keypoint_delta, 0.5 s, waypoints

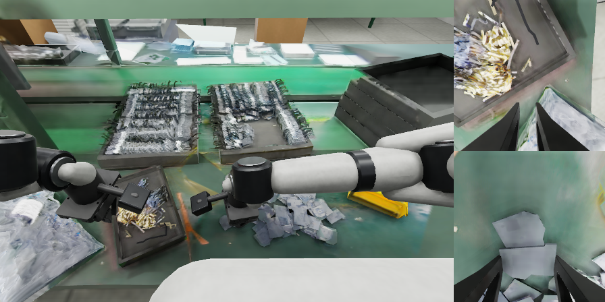R 29 526 279, -1 100 1, -19 -2 98, 47. L -246 431 229, 1 100 0, -17 0 -98, 15. Base. Camera 535, 0 72 70, 100 0 0

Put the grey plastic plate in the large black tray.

R521452556492503528499498495 L500500500499500496501500504 B500500500
